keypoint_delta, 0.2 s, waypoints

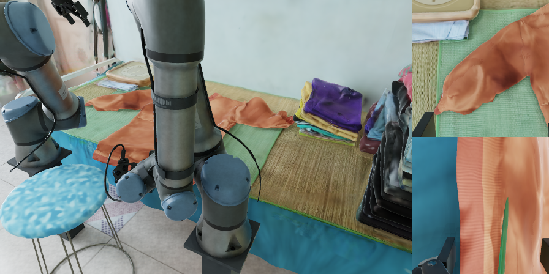R -181 628 775, 3 48 88, 15 -87 47, 71. L -521 216 1206, 23 87 43, 88 0 -48, 88. Camera 638, 0 54 84, 100 0 0

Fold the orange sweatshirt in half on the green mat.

R500488501506465518494535480
